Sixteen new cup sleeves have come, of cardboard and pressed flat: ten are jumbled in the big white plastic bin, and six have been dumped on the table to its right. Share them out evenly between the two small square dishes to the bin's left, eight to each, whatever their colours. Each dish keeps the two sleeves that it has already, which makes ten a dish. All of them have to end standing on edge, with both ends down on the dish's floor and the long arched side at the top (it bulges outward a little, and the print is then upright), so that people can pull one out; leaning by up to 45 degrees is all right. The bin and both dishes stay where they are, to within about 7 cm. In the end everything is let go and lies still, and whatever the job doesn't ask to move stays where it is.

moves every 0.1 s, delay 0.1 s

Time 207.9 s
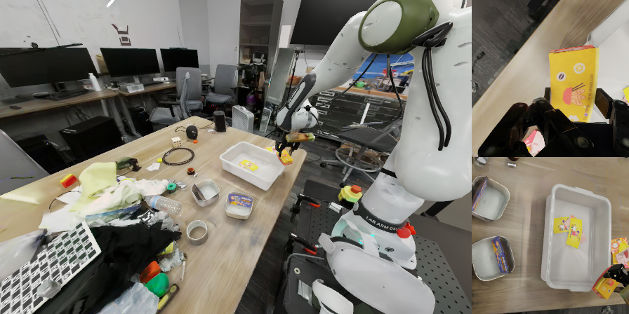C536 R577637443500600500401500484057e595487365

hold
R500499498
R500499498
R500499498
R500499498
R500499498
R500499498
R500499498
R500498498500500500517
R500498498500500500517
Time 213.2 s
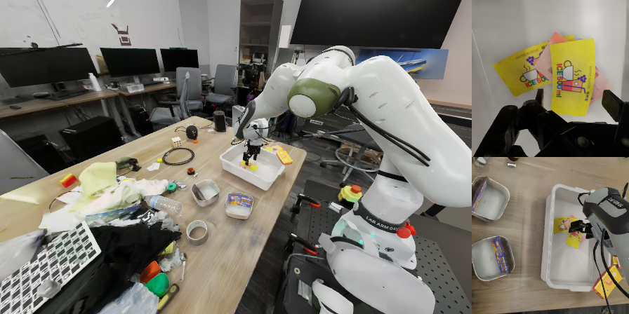C536 R529662450500600496568503573074e557521365

R495515508502498502500
R495508508502498502500
R496504507502498502500
R497503506502498502500
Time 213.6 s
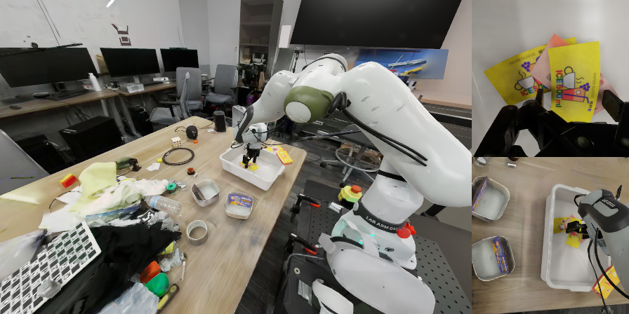C536 R528664451500600497568503573074e556524367

R498503505502498502500
R498503504502498502500
R499503504
R500502502
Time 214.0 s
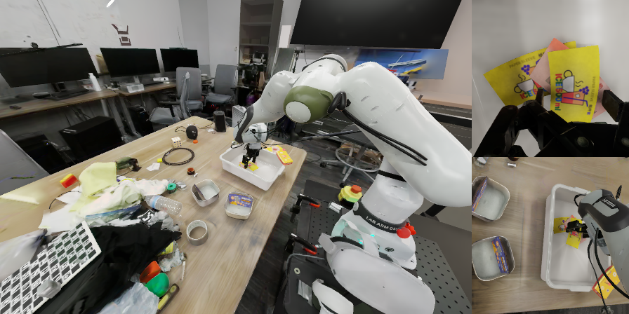C536 R528665452498600498567503574074e557525367

hold
hold
hold
hold
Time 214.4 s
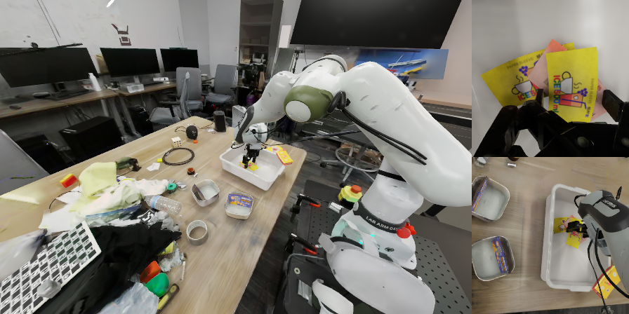C536 R528665453498600499567503574073e557525368

hold
R500499499500500500492
R500499499500500500492
R500499499500500500485
R501501498500500500490
R502501498499500499482
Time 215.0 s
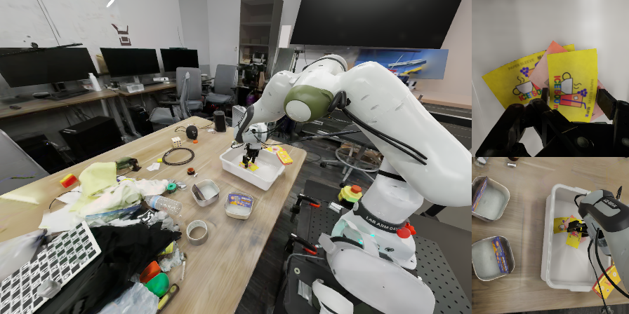C536 R527665453497600499567503574059e557524368

R503503497499500499487
R503499497499500499487
R503495497499499499487
R505482497499491499490
R507469497500483499490
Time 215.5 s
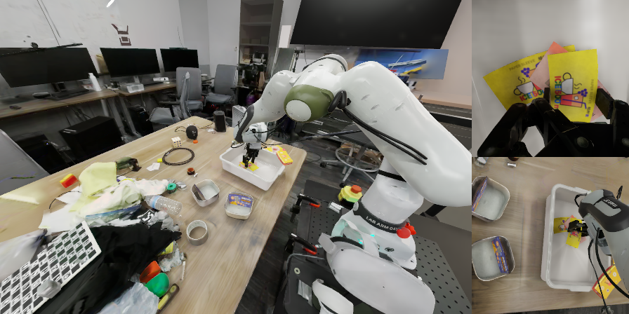C536 R527664453497600499564503577059e558522367

R512449496500468499490
R516432493499455499490
R520420489498443499490
R524415485498436499490
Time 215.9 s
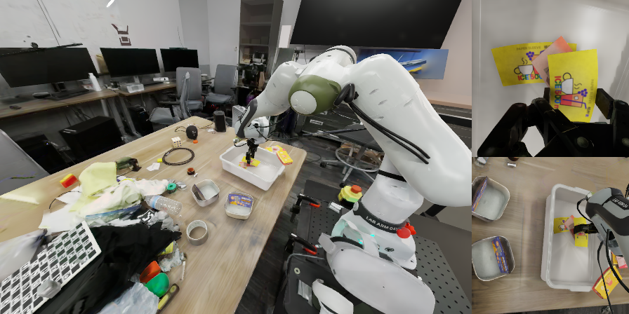C536 R530649455499600501522500598059e563513366

R533422481498432499490
R540432478498430499490
R554451474497429499490
R565466473497428499490
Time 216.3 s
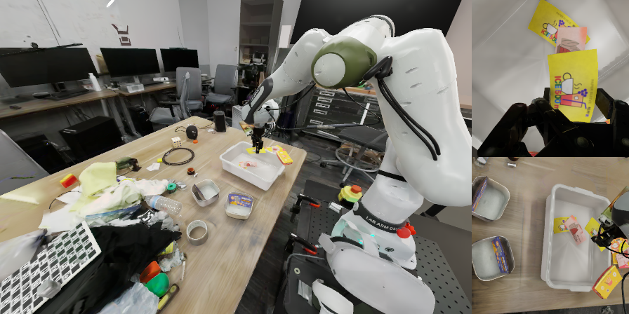C536 R540632453501600500451500587059e575499363

R574480472498428500490
R576487473499428501490
R573492473500430501490
R569493474500433502490
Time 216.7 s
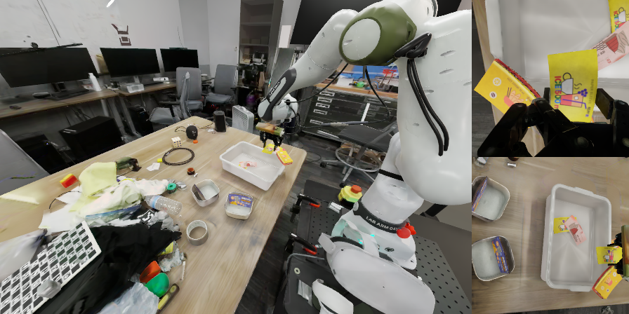C536 R561630449502600499409502540059e586490363

R555499477500444502490
R543504480500455502490
R525509486501471501490
R512512490501483500490
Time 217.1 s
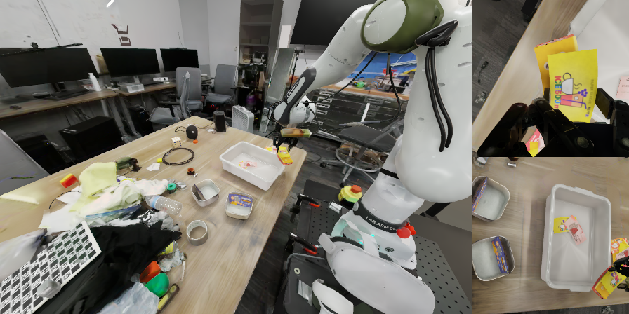C536 R576633444500600499400500492059e595486363

R504510494501491500490
R500507497501495500490
R501504500
R502502502
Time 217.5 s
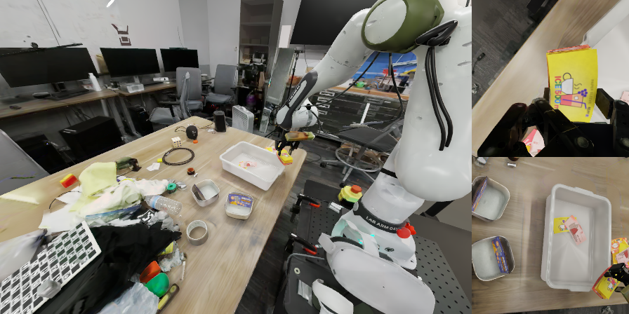C536 R576635442500600499401500485059e596486364

R502501502
R502500502
R501500502
hold
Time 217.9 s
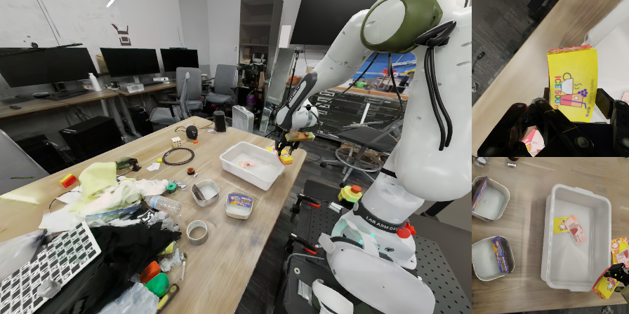C536 R577635442500600500401500484059e596487364

hold
hold
hold
hold
R500500499500500500515
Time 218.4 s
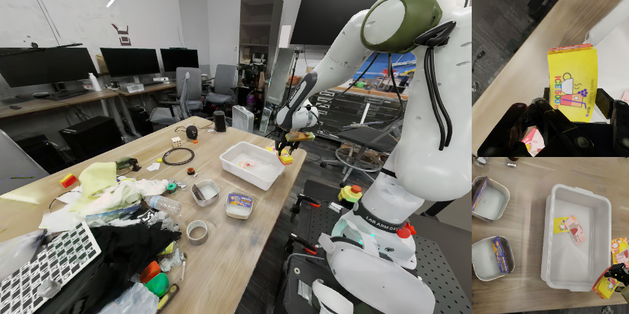C536 R577635443500600500401500484059e596487364

R500500500500500500515
R500496500500500500515
R500491500500500499507
R499486500501500495500
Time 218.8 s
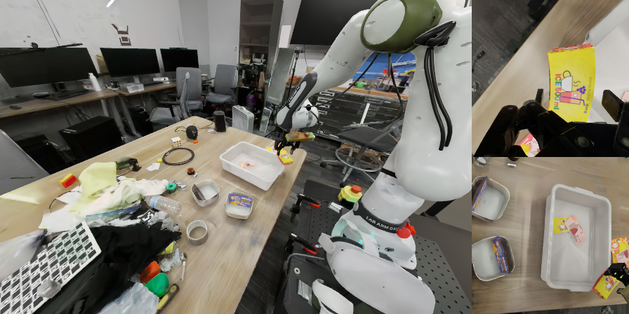C536 R577635443501600500401501484074e596486364

R497480499501500490500
R493478498502501481500
R490479496503501474500
R488483497505502467494
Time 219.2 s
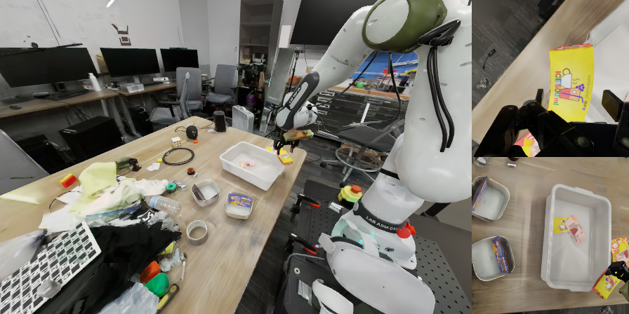C536 R575632442514599502403514482074e593486361

R489488500507502462494
R491492505508502459491
R492494511510502456500
R493494515511502455495
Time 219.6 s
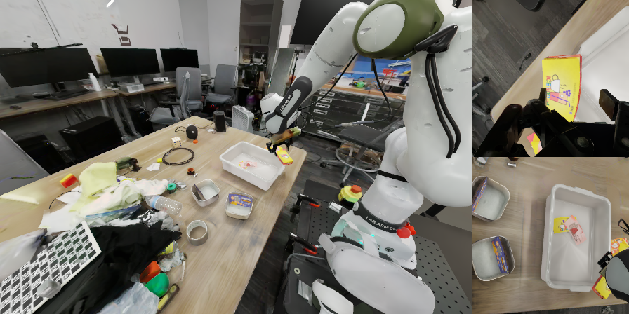C536 R570630437550586505415550483065e578493356

R493493517512501454500
R492491518512500455500
R489490518513499455500
R489493518512499459500
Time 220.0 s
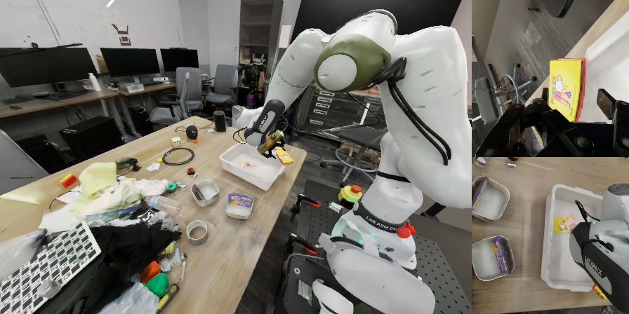C536 R568630436577563509439578485063e562507354

R489495517512499464500
R493501517511499472496
R497505517510499479500
R499506516508499486500
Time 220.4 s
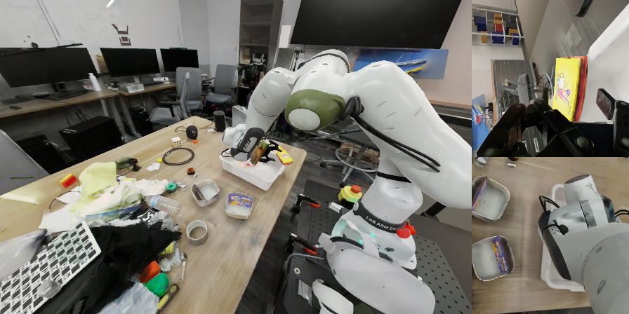C536 R567635438592538513464592489058e550526353

R500505514507499491500
R500500512507500494500
R499496510506501496500
R497492508506501497500
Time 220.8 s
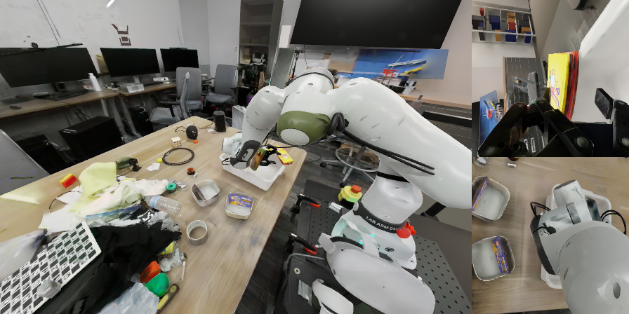C536 R569639439593534514468594490058e547533354

R495490507506501497500
R495488506506501497500
R495488505505501497500
R496488505505501497500
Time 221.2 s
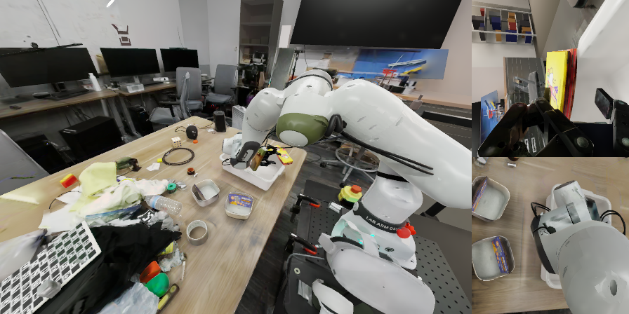C536 R569639440593533514468594491058e547534354

R496488505505501497500
R497490505504500498500
R498493504503499498500
R499496503
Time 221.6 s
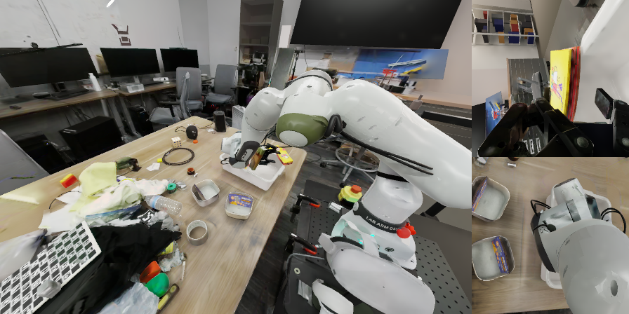C536 R568637441594531515469595494058e547534354

R500498501
hold
hold
hold
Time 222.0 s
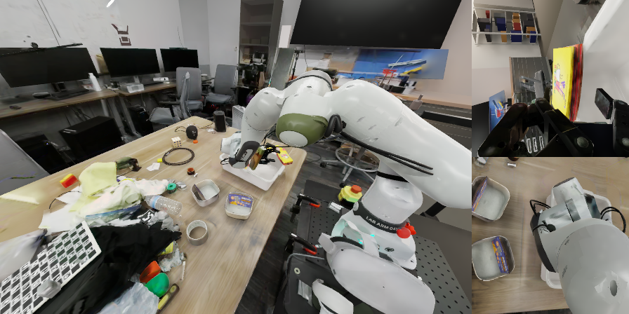C536 R568636441594530516470595495058e547534355

hold
R502501500
R504501500
R509503501
R514505502
R518506502
R519508502
R515507502
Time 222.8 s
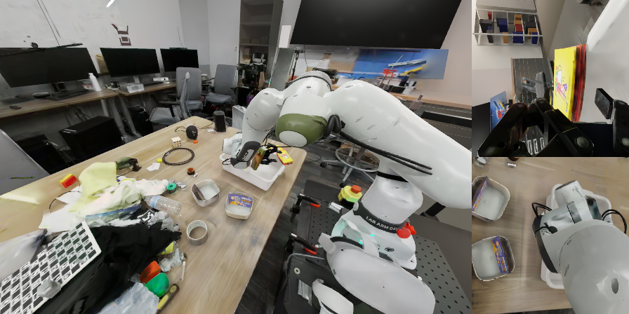C536 R572637442595529514471596495058e547535356

R512505501
R509504501
R506503501
R505502501
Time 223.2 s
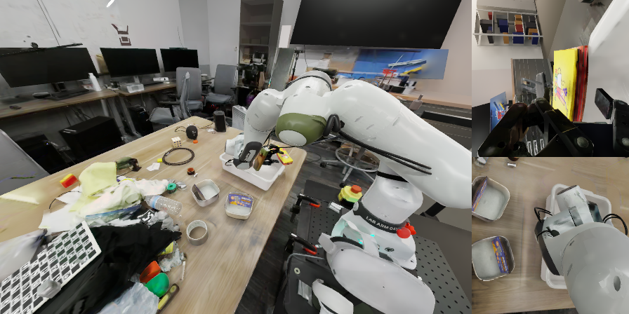C536 R574638442595529514472596495058e547535356

R504501501
R503501501
R503501501
R503501501
R503500500
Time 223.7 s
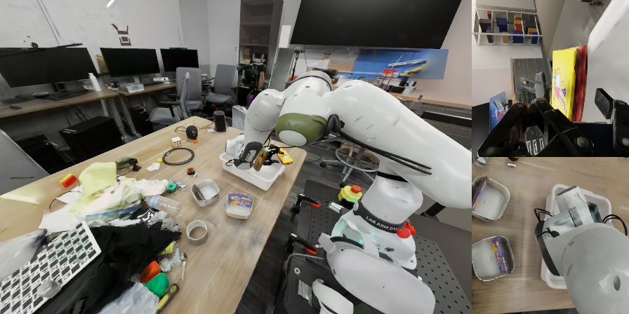C536 R574639442594530515471595495058e548535356

R502498499
R501497498
R499496498500500501481
R499497498500500501481
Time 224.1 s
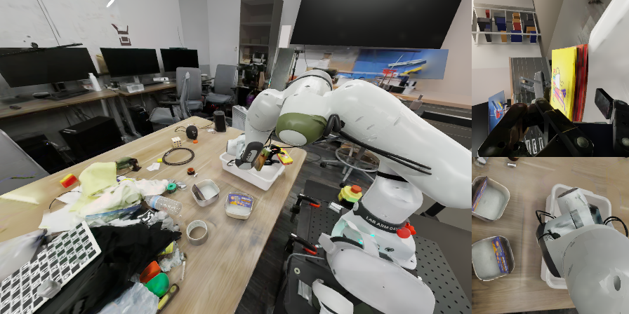C536 R575639442594530516470595495051e548534355

R499498498500500500484
R500500499500501500494
hold
hold
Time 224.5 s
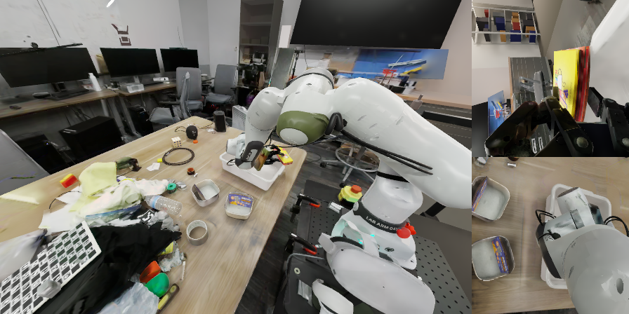C536 R575638442594531516470595495039e548533355

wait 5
R500500500500500500489
R500499500500500500489
R500497500500500500487
R501494500500500500495
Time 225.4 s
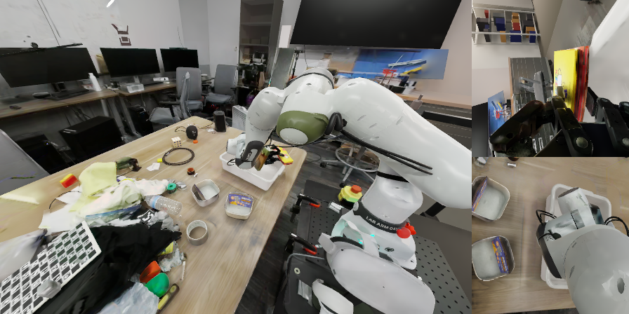C536 R575638442594531515470595495027e548533355

R502492500500500500483
R502491500500500500486
R501492499499500500478
R500496498499499501481
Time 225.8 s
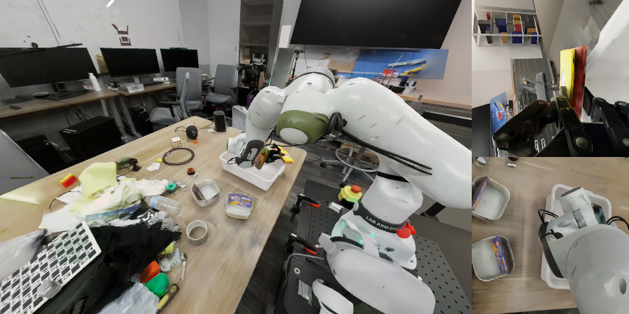C536 R576636443594530514470595496018e548532355

R499498497498499501483
R499497497498499501483
R499497497498499501483
R499497497
R499497497
R499497497
R499497497
R498498498
